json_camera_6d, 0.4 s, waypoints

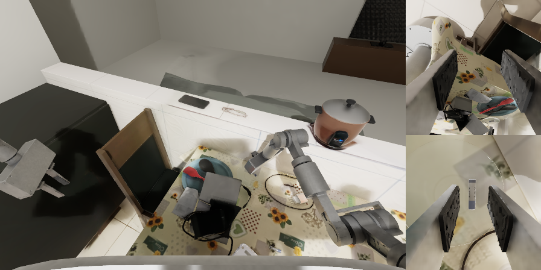R 262 163 965, -4 46 89, 84 -47 28, 25. L -505 191 692, 30 67 68, -12 -68 73, 42. Base. Camera 850, -1 -73 -68
{"right": {"position": [0.262, 0.163, 0.965], "rotation": [-0.545, -0.751, 0.372, 0.838, -0.469, 0.279], "gripper": 0.025}, "left": {"position": [-0.505, 0.191, 0.692], "rotation": [-0.948, 0.296, 0.119, -0.120, -0.678, 0.725], "gripper": 0.042}, "base": [0.000, 0.000, 0.000]}

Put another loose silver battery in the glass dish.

{"right": {"position": [0.266, 0.121, 0.869], "rotation": [-0.549, -0.750, 0.367, 0.835, -0.473, 0.281], "gripper": 0.045}, "left": {"position": [-0.505, 0.190, 0.692], "rotation": [-0.948, 0.296, 0.120, -0.120, -0.679, 0.724], "gripper": 0.042}, "base": [0.000, 0.000, 0.000]}
